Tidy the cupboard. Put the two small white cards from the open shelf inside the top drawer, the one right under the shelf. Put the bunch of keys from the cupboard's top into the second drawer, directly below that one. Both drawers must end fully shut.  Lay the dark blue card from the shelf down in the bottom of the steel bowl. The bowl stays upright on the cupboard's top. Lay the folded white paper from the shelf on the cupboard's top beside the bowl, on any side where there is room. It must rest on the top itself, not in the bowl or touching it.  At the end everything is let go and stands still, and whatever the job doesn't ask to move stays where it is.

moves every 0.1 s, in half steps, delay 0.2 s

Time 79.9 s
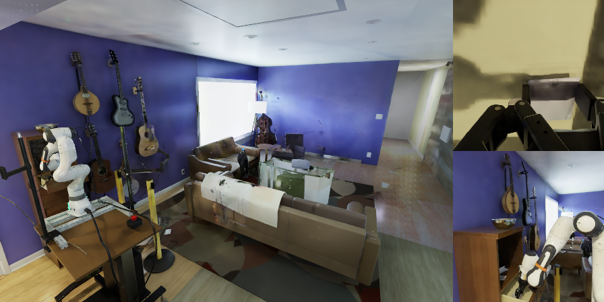C516 R074722745475595518441500420052e158584683

R479490521506500508490
R483490517506500508490
R483490517506500508490
R483490517506500508490
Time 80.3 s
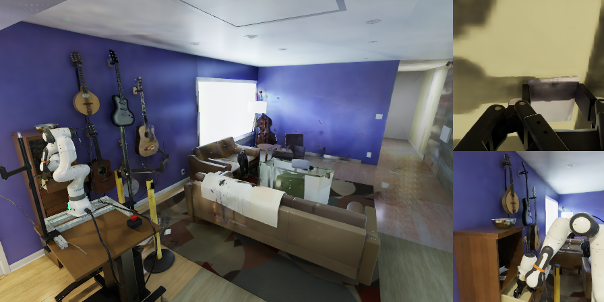C516 R072722747474595519440500420052e155585685

R485490515504500506490
R488490510
R492490506
R494490502
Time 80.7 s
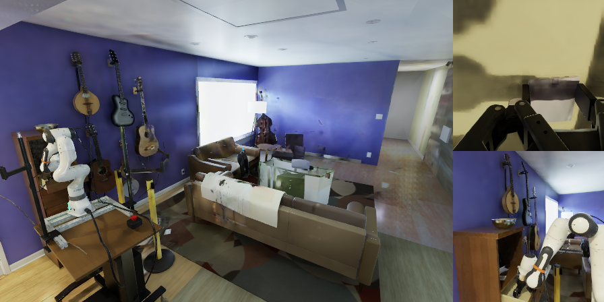C516 R071722748472594521440500420052e154586686

R498492498
R498494496
R500496496
R502496498
